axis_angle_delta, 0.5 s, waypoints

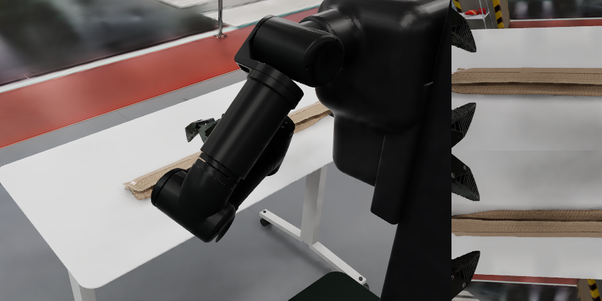R 359 -307 117, 71 0 -71, 71 0 71, 76. L 366 176 118, 71 -1 -70, -70 0 -71, 77. Camera -517 799 807, 66 -54 -53, -64 -77 0

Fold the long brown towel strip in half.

right position: 0.0 -0.1 0.0; rotation: -0.47 0.57 0.68 0.4; gripper: 8.0
left position: 0.0 0.0 0.0; rotation: 0.12 0.97 -0.22 0.6; gripper: 8.0
